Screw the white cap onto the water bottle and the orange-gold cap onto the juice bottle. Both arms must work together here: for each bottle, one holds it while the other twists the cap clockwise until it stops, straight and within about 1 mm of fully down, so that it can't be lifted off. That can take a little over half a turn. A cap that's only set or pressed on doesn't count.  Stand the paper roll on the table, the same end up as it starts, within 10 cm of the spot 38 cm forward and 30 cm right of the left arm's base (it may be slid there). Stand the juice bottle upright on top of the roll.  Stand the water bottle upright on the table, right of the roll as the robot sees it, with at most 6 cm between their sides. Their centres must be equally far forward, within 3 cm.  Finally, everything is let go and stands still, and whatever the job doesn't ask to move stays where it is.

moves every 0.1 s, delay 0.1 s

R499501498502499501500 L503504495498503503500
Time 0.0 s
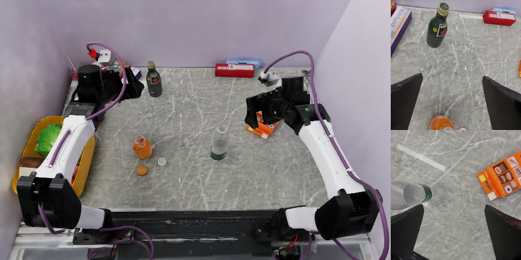C558 R557685377462568563589508545086 L450673400533534588592468478086

R497502496503498502500 L506508491497506506500
R495503493507495505500 L511514483494511511500
R492497492511493507500 L517518477493516514500
R489491492515491509500 L522520472492520517500
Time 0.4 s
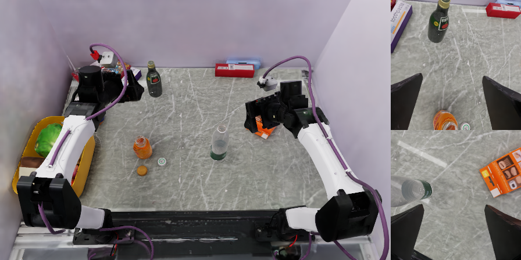C558 R557690374461569561588510546086 L451677398533540586593472476086

R489487495518491510500 L524518469492523518500
R489488496518491510500 L523516468492524518500
R488489496518491510500 L522514469493524518500
R488488497518490510500 L522512470493524518500
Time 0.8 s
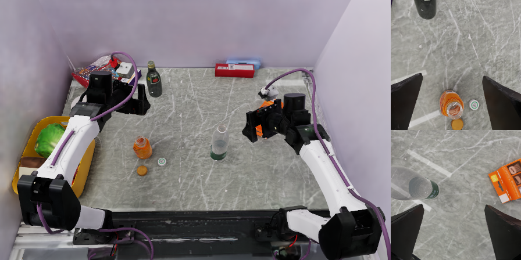C558 R555692370452560564584512552086 L456685389540555574591484462086

R488488497518490510500 L522513470493524518500
R488487496518490510500 L521515471492523518500
R488488495518490510500 L519517471491522518500
R487487494518490510500 L517518471491522518500
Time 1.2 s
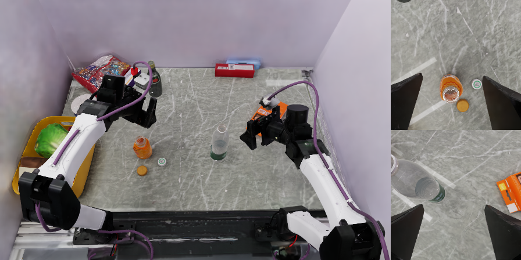C558 R552694366443549566579512559086 L463691380545567559583495444086

R487487494518490510500 L516517472492521519500
R486487494518490510500 L515517472492521519500
R486488493518490511500 L515516472492521519500
R485488492517490511500 L513517473492520519500
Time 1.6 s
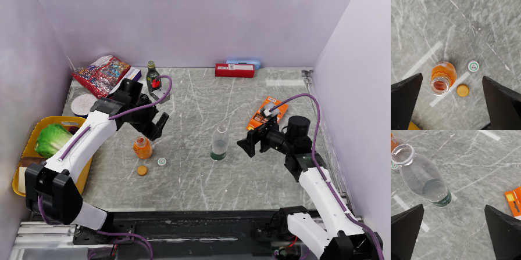C558 R550696364435538566574510566086 L468697373543579544571501430086

R485487492517491511500 L512518474492520519500
R485486491517491511500 L509520475492520519500
R484486490517491511500 L508521478491520519500
R482487489517490511500 L505524481491520519491
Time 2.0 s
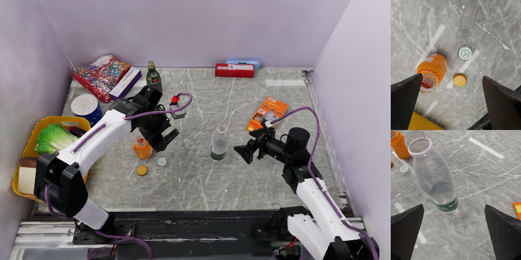C558 R546698360428526565568509572086 L473704365535589529555505417086

R482487488517490511500 L503527484491520519491
R483486489516490510500 L499532488492520518485
R485484491514491509500 L497533491492520518491
R489482495512494507500 L496523495494515513493
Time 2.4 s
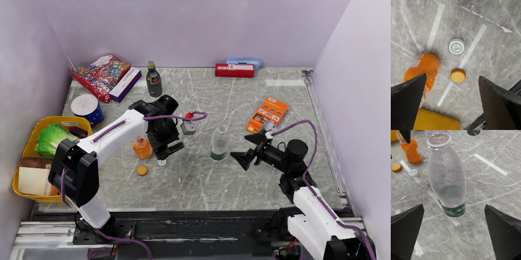C558 R542701357422512561562506578086 L475716359521597513536505407073

R492483497509495505500 L495522495494514512489
R495485497506497504500 L494519496495512510489
R496489498504497503500 L495519496495512510492
R497492498503498502500 L495518495495511509500
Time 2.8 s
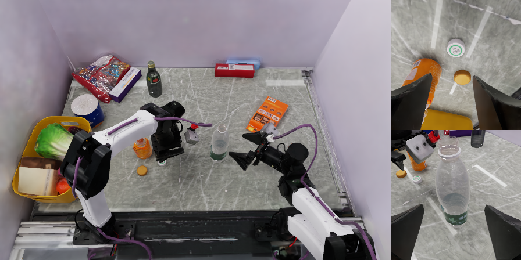C558 R541698356420505560560502580086 L475723359512599507524504403059

R497494498502498502500 L496515495495509507500
R498496498 L496511495496508506494
R498498498 L496510495496507506494
L497511495496507506500
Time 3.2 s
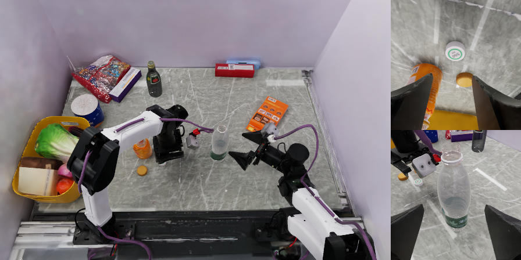C558 R540696356419502559559501581086 L474728359506600503517502401056

L497511495496506506500
L497511495496506505500
L497509495496505504500
L498506495497505503500
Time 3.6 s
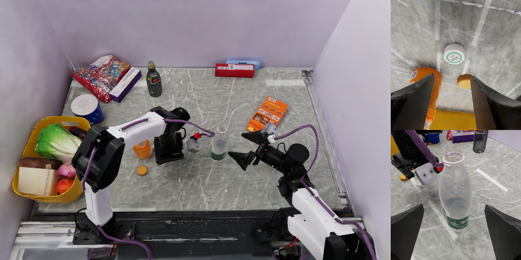C558 R540696356419502558558502581086 L473731359502600501513501401053

L498504495497504503500
L498502495497503503500
L498502494497502502500
L498502494497502502500
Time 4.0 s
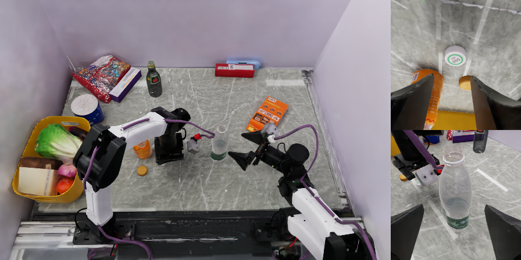C558 R540696356419502558558502581086 L473732359502600501511501401053

L499501495498502502500
L499501495498502502500
L498501495498501502500
L497500496
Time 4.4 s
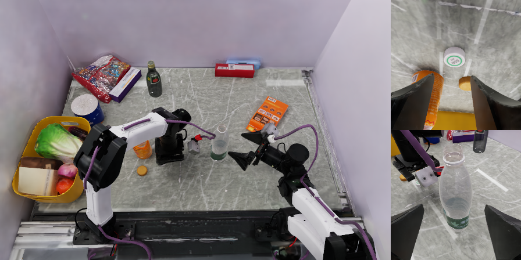C558 R540696356419502558558502581086 L474732359501600501510501401053

L497500497
L498500498
hold
hold
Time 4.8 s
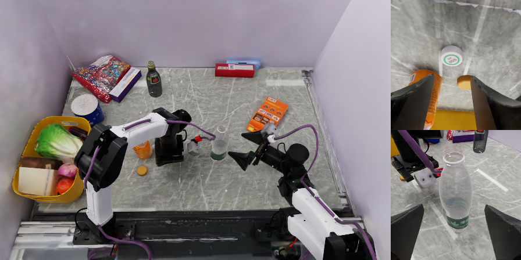C558 R540696356419502558558502581086 L473732358500600499510499400053

hold
hold
R495507504 L502508501
R490514508 L503516502
R483523513 L505523503500500499494
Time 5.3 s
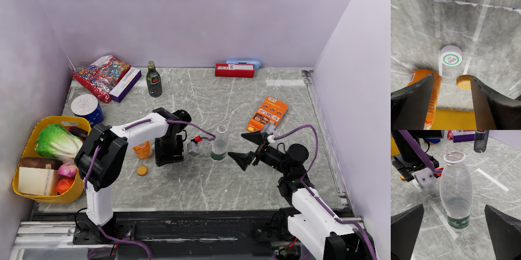C558 R539697355418502557557502582086 L473733358499600499510499400053

R481527520502502500500 L506527504501500499494
R485514520506504501500 L507521505501500498495
R487503522511505502500 L507513505502500498500
R489491522515505503500 L506506505503500497500
